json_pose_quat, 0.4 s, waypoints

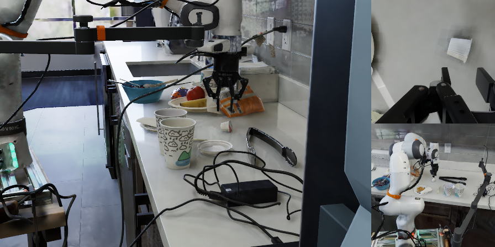R 609 -234 80, -2 -1 -100, 83 -56 -1, 37. Camera -111 -1482 424, 41 87 -26, 90 -43 -1
{"arm": {"position": [0.609, -0.234, 0.080], "rotation": [0.002, -0.883, -0.468, 0.011], "gripper": 0.037}}

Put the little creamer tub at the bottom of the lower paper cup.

{"arm": {"position": [0.618, -0.236, 0.074], "rotation": [-0.002, -0.890, -0.456, 0.003]}}
